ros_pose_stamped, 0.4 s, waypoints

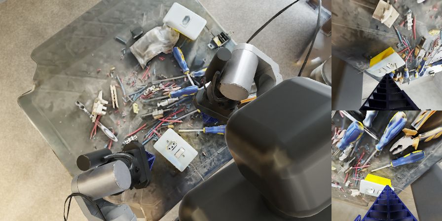R 216 -54 109, -6 25 -97, -84 -53 -9, 0. L 211 134 117, 3 -42 -91, 93 -32 18, 1. Camera 119 148 1276, 16 -10 -98, -55 -84 0
right_pose: {position: {x: 0.2158, y: -0.0535, z: 0.1089}, orientation: {x: -0.872, y: 0.473, z: 0.085, w: 0.097}}
right_gripper: {position: 0.0000}
left_pose: {position: {x: 0.2112, y: 0.1341, z: 0.1169}, orientation: {x: 0.804, y: 0.554, z: -0.108, w: 0.186}}
left_gripper: {position: 0.0008}

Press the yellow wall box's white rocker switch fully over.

right_pose: {position: {x: 0.1998, y: 0.0158, z: 0.1003}, orientation: {x: -0.785, y: 0.606, z: 0.103, w: 0.078}}
left_pose: {position: {x: 0.1987, y: 0.1023, z: 0.1002}, orientation: {x: 0.683, y: 0.697, z: -0.142, w: 0.162}}
left_gripper: {position: 0.0000}
